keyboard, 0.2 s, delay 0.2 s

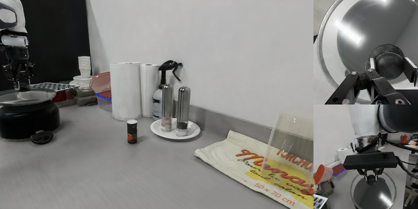R -564 197 820, -3 100 0, 23 1 97, 47. Camera 399, 1 31 95, 100 -2 0

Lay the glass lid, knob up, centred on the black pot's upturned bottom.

> x40
